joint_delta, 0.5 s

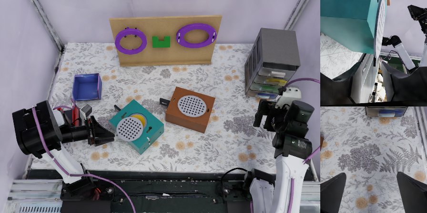R joints -21 38 41 -38 -11 -7, 228 -360 202, 82 -11 -56, -13 -99 -1, 79. L joints 25 102 37 -51 74 28, 199 227 81, 30 -92 -25, 5 -25 97, 31. Camera -173 12 972, 50 2 -87, 1 -100 -2

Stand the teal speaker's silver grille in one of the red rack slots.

R500500500500500500501 L403388385864523112499
